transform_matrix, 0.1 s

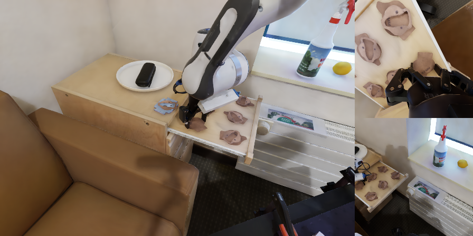R 547 206 -32, -1 1 -100, -27 96 2, 73. Camera 45 432 492, 70 -21 -68, -24 -97 5
matrix: -0.961 -0.275 -0.011 0.547 -0.275 0.961 0.013 0.206 0.007 0.016 -1.000 -0.032; gripper: 0.073

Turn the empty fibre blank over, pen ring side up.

matrix: -0.850 -0.527 0.001 0.546 -0.527 0.849 0.018 0.205 -0.010 0.015 -1.000 -0.020; gripper: 0.056
